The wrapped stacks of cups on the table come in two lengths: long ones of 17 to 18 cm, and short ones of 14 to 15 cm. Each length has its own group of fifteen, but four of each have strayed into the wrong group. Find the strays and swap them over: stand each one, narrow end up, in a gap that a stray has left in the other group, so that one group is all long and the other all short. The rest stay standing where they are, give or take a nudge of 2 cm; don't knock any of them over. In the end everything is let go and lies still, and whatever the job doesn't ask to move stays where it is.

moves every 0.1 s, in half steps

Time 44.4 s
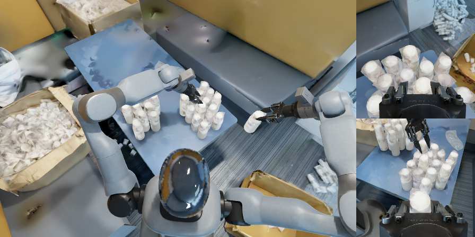C562 R593712362447579530549501587039e618647251 L537743403557581513522501402047e432649336

L500500486500502502500
L500500486
L498500488500504502500
L497502490e511488491
Le511488491
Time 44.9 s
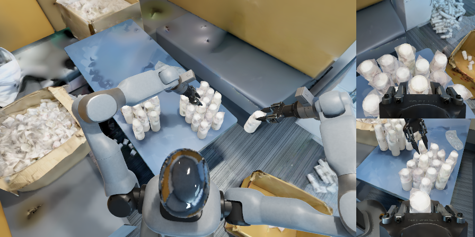C562 R593712362447579530549501587039e618647251 L536743401556582512520501402047e433647335

hold
hold
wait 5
L508518501
L512534502
L510540499
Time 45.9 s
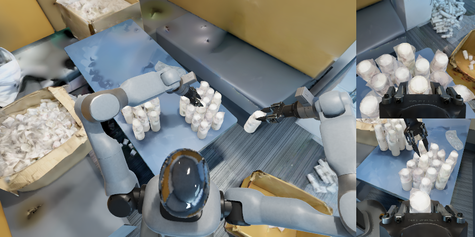C562 R593712362447579530549501587039e618647251 L538747401556582512520501402047e435648336

L508530499
L506524501
L506522501
L504518501
L504516501
